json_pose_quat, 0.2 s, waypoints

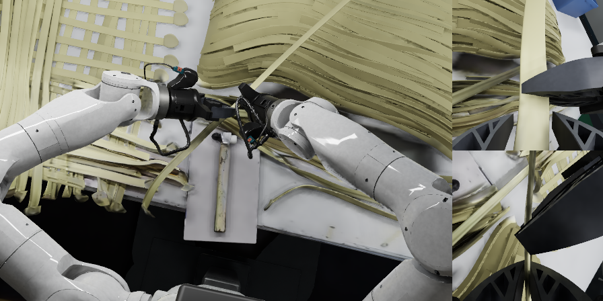R 481 44 271, 34 57 -75, 35 66 67, 3. L 450 71 272, 25 -82 -51, -40 -57 72, 42. Camera 157 13 1246, 20 4 -98, 21 -98 0
{"right": {"position": [0.481, 0.044, 0.271], "rotation": [0.100, 0.232, 0.905, 0.342], "gripper": 0.003}, "left": {"position": [0.450, 0.071, 0.272], "rotation": [0.445, 0.862, -0.123, 0.210], "gripper": 0.042}}

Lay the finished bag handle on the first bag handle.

{"right": {"position": [0.481, 0.043, 0.270], "rotation": [0.101, 0.233, 0.905, 0.342], "gripper": 0.000}, "left": {"position": [0.445, 0.085, 0.281], "rotation": [0.447, 0.861, -0.125, 0.209], "gripper": 0.043}}
